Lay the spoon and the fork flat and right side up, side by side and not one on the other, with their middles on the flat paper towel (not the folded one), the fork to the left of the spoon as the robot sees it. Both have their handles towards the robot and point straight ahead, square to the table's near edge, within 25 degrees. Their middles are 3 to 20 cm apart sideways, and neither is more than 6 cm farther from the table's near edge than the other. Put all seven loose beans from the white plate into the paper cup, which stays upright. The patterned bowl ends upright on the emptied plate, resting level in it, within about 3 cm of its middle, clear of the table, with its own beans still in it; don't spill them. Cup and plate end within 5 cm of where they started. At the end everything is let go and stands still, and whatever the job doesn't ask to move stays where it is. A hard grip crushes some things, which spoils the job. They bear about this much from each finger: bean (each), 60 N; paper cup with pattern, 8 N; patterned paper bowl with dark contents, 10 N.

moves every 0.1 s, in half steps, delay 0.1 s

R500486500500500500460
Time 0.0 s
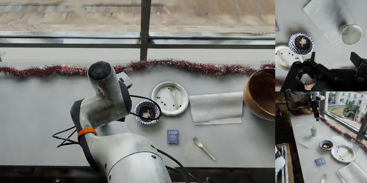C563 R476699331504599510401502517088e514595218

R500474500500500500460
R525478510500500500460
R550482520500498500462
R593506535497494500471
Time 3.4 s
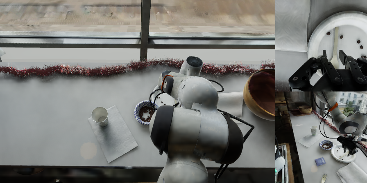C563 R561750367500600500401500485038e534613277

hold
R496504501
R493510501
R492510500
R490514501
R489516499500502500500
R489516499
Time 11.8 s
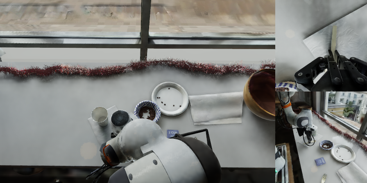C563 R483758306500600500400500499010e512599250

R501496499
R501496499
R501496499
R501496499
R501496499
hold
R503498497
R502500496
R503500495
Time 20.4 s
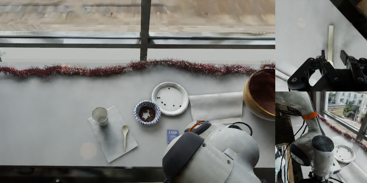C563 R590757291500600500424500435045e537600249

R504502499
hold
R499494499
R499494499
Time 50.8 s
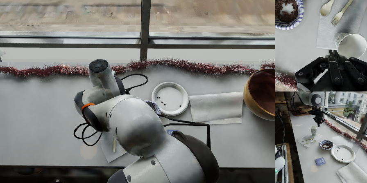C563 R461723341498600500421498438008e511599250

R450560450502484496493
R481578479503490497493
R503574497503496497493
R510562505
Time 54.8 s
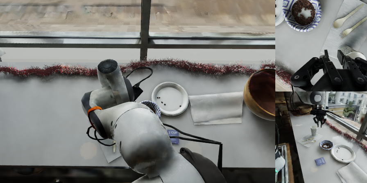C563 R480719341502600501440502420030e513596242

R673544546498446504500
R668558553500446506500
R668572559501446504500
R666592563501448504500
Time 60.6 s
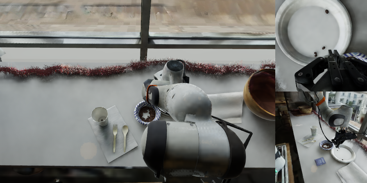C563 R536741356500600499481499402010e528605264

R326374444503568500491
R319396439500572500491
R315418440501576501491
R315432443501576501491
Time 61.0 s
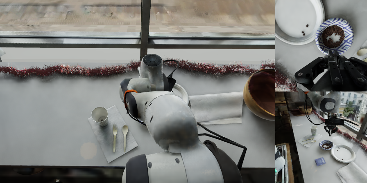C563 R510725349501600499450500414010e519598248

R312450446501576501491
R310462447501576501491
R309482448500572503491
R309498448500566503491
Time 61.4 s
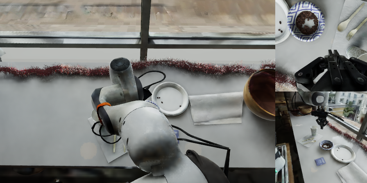C563 R482719341501600500421501438010e514596241

R327528456500556503491
R342556467498548504491
R387580491500532503491
R424594509498520504491
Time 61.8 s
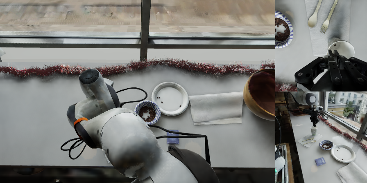C563 R458723330502600500407502462010e510597243

R456582520498510504491
R472564525500506506491
R477538526
R480518526
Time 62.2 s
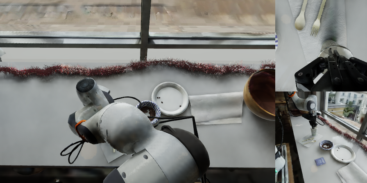C563 R453736329501600498405500468010e509600253

R483502526
R483496526
R483492526
R484492525
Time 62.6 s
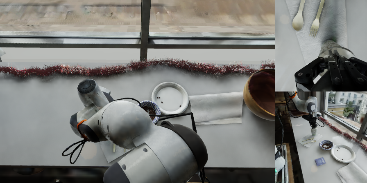C563 R453738329500600498405500469010e509601256

R484492525
R484492525
R485494522
R488498513
R491502505
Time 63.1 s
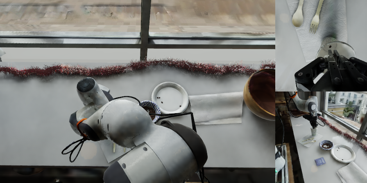C563 R452737332500600500405500469010e509601256

R496502501
hold
hold
R503498497
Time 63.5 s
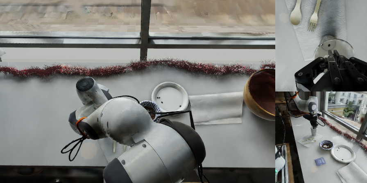C563 R451738333499600500405499469010e509602258

R503498497
R503498497
R503498497
R503498497
R503498497
R503498497
R503498497
R503498497
R503498497
R503498497
R503498497
R503498497
R503498497500500497521
R503496497500500497521
R501484499500500500521
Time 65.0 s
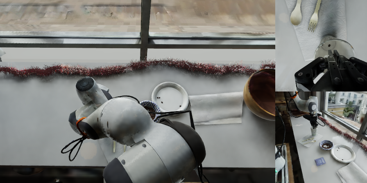C563 R451738332500600500405500469014e509602257

R500472500500500500512
R506440500
R510412502499502501500
R543404515500512503500
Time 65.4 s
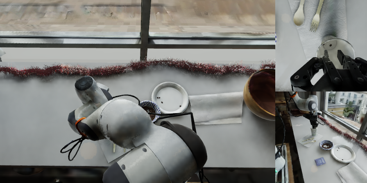C563 R452734333501600500405501469030e509601254

R578406527500522503500
R625436541500538503500
R657466550498550504500
R674502554497562505500
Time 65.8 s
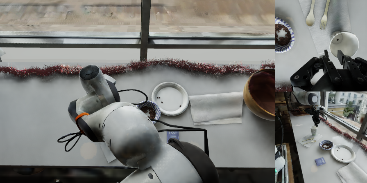C563 R464721337502600501402503483030e511597245

R676526552498570507500
R669542550498576507500
R661552554501580507500
R652566559503582506500
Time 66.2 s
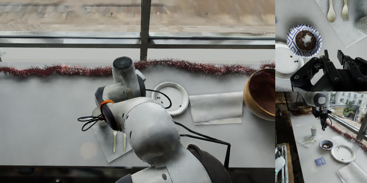C563 R493722345503600499402503518030e515597245

R651578564503580506500
R651594566501576504500
R650602572501572504500
R638612573501560504500
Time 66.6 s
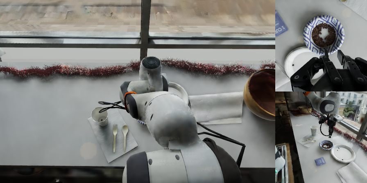C563 R517730351501600499417501555030e521599252

R625618574501552501500
R591616563501534501500
R564610553501522501500
R532594541503510503500
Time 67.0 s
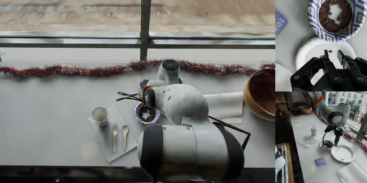C563 R536744357501600499433502574030e527605265

R515578532
R507560526
R504548523
R506538522
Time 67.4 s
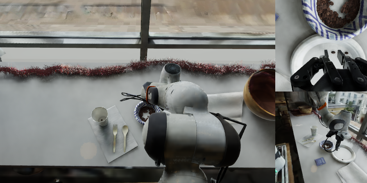C563 R538753359500600499435501576030e530610272

R507532520
R506528519
R508524517
R506522516
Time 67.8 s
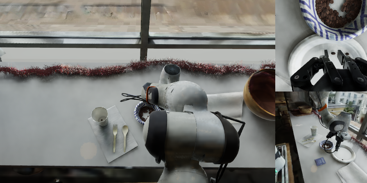C563 R538755359500600499435501576030e530611274

R506520516
R506520516
R506520513
R504516510
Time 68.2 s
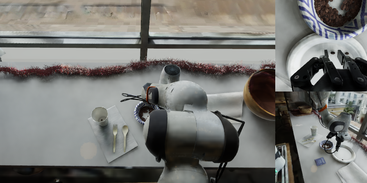C563 R538756360500600500435500576030e531611275

R503508506
R503502503
hold
hold
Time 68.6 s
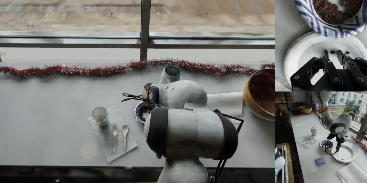C563 R539758362500600500435500576030e531613277

hold
R497498497
R497498497
R497498497
R497498497
R497498497
R497498497
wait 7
R500500497499500499470
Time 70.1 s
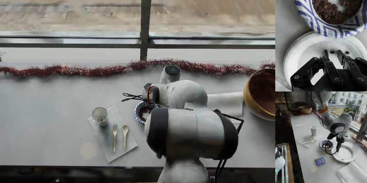C563 R538758362500600500435500576030e531613277

R500500497499500499470
R500500497499500499472
R500502497499502501481
R500502497499502501490
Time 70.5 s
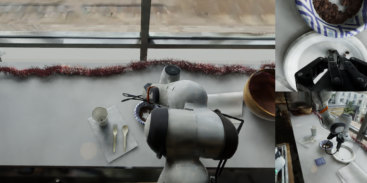C563 R539758362500600500435500576009e531613276

R500502497499502501492
R500502497499500501492
R500488497499500501492
R500474497
R489436494499496501492
R478400493500494500492
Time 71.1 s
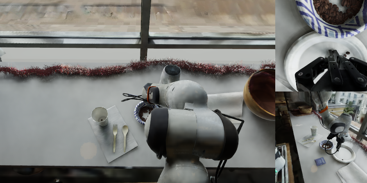C563 R539757361500600499435501576009e531612275

R439366482501482501492
R405348469501474501492
R370354450501462501492
R350368438501456501492
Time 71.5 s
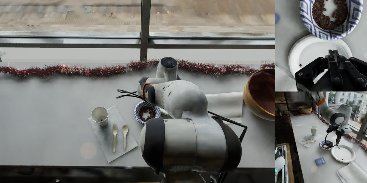C563 R531742360501600499430501571009e527606267

R335390430501450501492
R330408427501448501492
R328426428503446503492
R327438429501444504492
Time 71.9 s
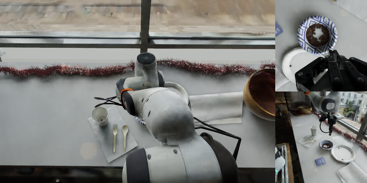C563 R506726352502600499415502553009e519599252

R327454432501444504492
R325464434501446504492
R324484435500450503492
R322500436500452503492
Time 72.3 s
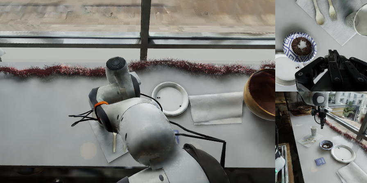C563 R479720342502600500404502529009e513597244

R342532446500460503492
R362558457498466504492
R409582482501480504492
R442596501501488504492
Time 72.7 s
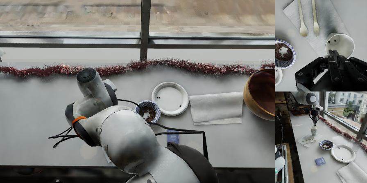C563 R457723331502600500400502509009e510597245

R469586514501496504492
R478568517
R482544519
R483526520
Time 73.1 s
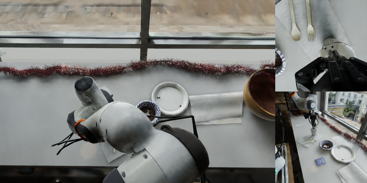C563 R453735330502600498400502506009e509600253

R483510520504498504492
R483504520504498504492
R485500519504498504492
R485500519
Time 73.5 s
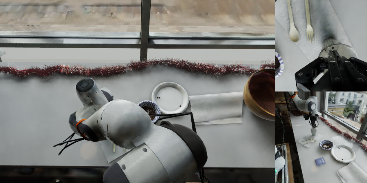C563 R453737330502600498400502506009e509601256

R485500519
R485500519
R486500515
R488502511
R491502508
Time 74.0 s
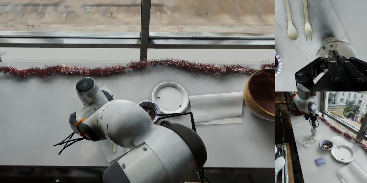C563 R452737331500600500400500506009e509601256

R496502504
hold
hold
hold
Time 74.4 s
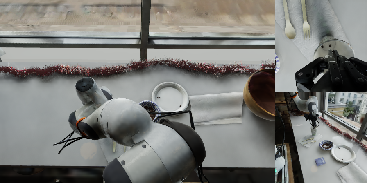C563 R451738332500600500400500506009e509602257

hold
hold
R501498499500500500518
R501496499500500500518
R501484499500500500518
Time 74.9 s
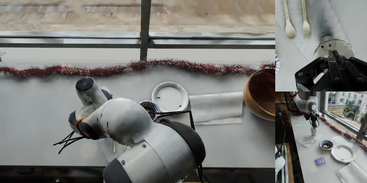C563 R451738332500600500400500506013e509602257

R501470499500500500509
R508436500
R517406498
R557394500499494499500
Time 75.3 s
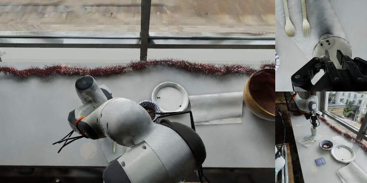C563 R450735334499600501400499505026e509601256

R596396505499488499500
R647426511499480499500
R682458514499474499500
R699494513496466498500
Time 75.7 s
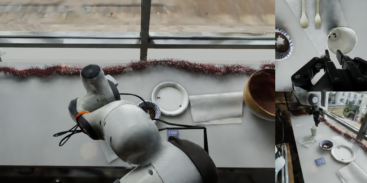C563 R462721339500600502400500497026e511598246

R701516511496462498500
R692532511496458501500
R683540513497456503500
R677550518500454503500
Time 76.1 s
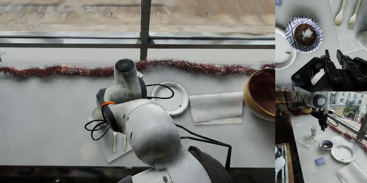C563 R493723343501600500403501477026e516597244

R674558524500454503500
R671568529500454503500
R671574532499454501500
R672580537499456501500
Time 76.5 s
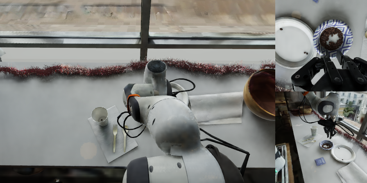C563 R521730347500600500411500455026e521598249

R670582543499458501500
R663586547500464500500
R656588548500470500500
R627582542500478500500
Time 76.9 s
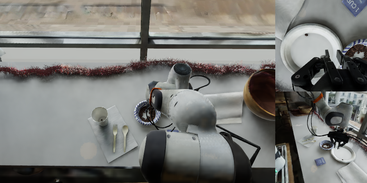C563 R547741351500600500422500437026e529603260

R601574538499486501500
R562564530500492503500
R535554525
R515544519
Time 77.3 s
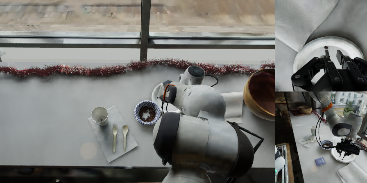C563 R562752354500600499427500432026e536609270

R506534513
R504524510
R502516509
R503510506
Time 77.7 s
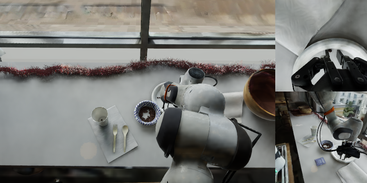C563 R563757356500600499427499431026e538612274

R503506506
R503504506
R503502506
R503502506
R503502506
R501504504
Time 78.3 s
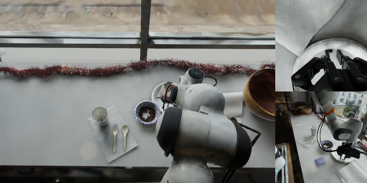C563 R563757356500600499427499431026e538613274

R501504501
R501502501
hold
hold
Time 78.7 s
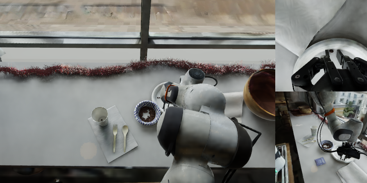C563 R564758356500600500427499431026e539613274

hold
hold
hold
hold
R499500499499500499474
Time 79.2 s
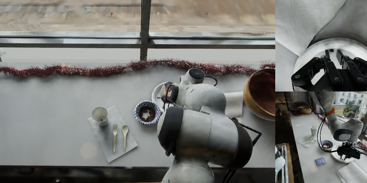C563 R564758357499600500427500431026e539613274

R499502499499500499474
R499502499500500500476
R499502499500502500486
R499502499500502500492
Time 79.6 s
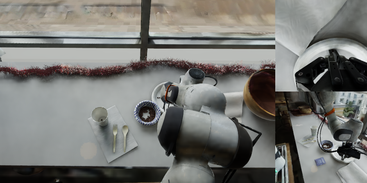C563 R564758356500600500428500431008e539613274

R499502499500502500492
R497488500500502500492
R497474500
R469452493
R440430487500500500492
R391408471500496500492
R352394455497492500492
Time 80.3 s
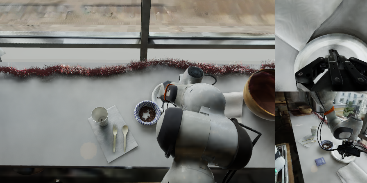C563 R560754358500600501428500431008e537611272

R326390438497490500492
R318392429496488498492
R319398423499488499492
R323404422499486499492
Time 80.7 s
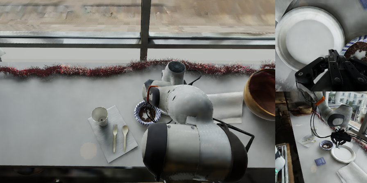C563 R535742355499600501433500426008e528604263

R324412424499486499492
R324418424497486500492
R323426428497486500492
R324432429499486501492
